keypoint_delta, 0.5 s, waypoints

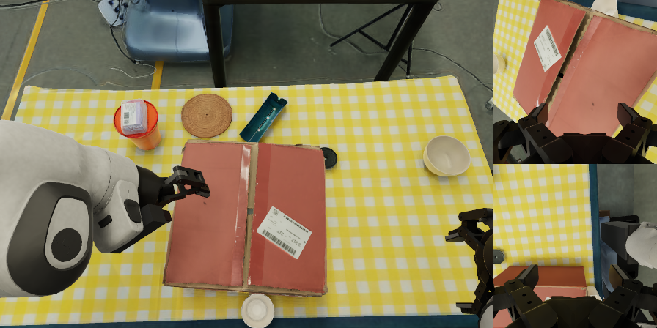R 307 499 39, 0 100 0, -7 0 -100, 85. L -108 574 160, 47 88 8, -80 47 -38, 85. Camera 878, 0 92 38, 100 0 0

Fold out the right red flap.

R500500500500500500500500500 L579527576529497512530470439
